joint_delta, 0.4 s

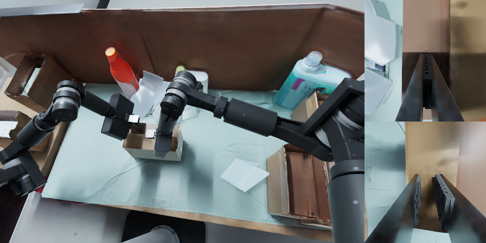R joints -19 75 10 -91 76 79 -17, 421 -73 166, 0 29 -96, 100 -1 0, 15. L joints -122 -95 146 -99 -37 95 21, 476 22 159, 1 -43 -90, -100 0 -1, 0. Camera 204 -241 827, 41 13 -90, 10 -99 -10

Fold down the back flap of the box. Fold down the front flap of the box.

R490502501527499491476500 L505495495503505506505500
